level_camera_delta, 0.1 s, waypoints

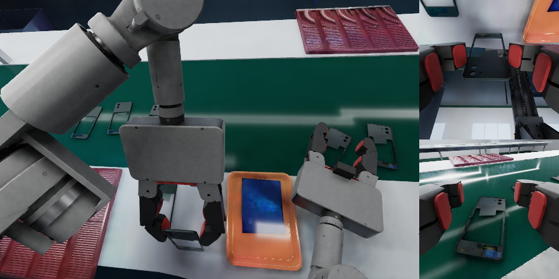R 359 561 305, 47 26 84, 87 1 -49, 106. L -104 502 31, -4 83 -56, 99 -3 -12, 55. Camera 615, -8 87 49, 100 10 0

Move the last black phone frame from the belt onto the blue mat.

R500500500500500500500 L500500500500500500489
